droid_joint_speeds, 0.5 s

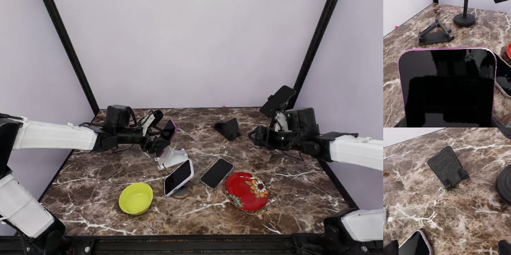R joints 23 69 36 -3 -5 23, 333 -264 145, 73 35 -58, 15 -92 -37, 95. L joints -30 92 48 13 31 18, 338 109 148, 39 -81 -44, -90 -43 -1, 72. Camera -179 -7 635, 76 1 -65, 0 -100 -2

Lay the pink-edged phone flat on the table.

[0.00, 0.00, 0.00, 0.00, 0.00, 0.00, 0.00, 0.00, -0.01, 0.00, -0.01, 0.00, 0.00, 0.69]
